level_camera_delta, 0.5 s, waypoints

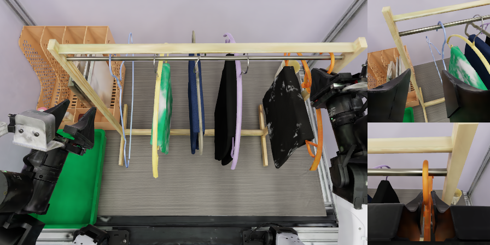R 309 460 304, -5 -2 100, 100 5 5, 12. L -214 431 202, 25 -6 97, 97 10 -24, 49. Camera 970, 0 93 37, 100 0 0

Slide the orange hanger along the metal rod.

R500493498502501498497 L500500500500500500501
